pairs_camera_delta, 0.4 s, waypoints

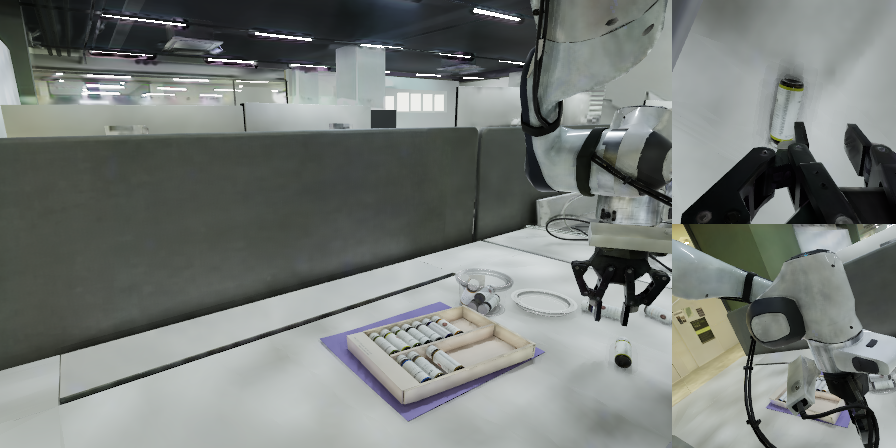R 478 159 677, 1 97 22, -89 -9 45, 29. Camera 404, -2 -97 -23

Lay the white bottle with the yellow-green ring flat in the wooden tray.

position x=+43 y=+1 z=+14 rotation rx=+0.4 ry=+8.7 rz=+1.7 grip=+1
